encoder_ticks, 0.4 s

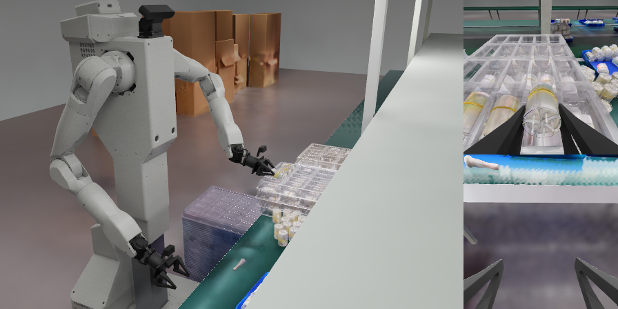R joints 31 -5 0 82 -5 16 -2, 349 -262 -49, 92 -3 -39, -3 -100 1, 89. L joints 1 72 -55 -102 60 -30 -30, 474 401 168, 96 -4 -26, -4 -100 0, 39. Torso joints -179. Base. Camera 1111 -1406 955, -40 85 -34, 90 43 0
2397,1992,2053,2979,1987,2231,2030,89,2062,2862,1417,884,2730,1706,1705,39,-179,0,0,2048

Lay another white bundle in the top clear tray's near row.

2397,1992,2053,2979,1987,2231,2030,89,2062,2859,1417,888,2729,1703,1710,58,-179,0,0,2048
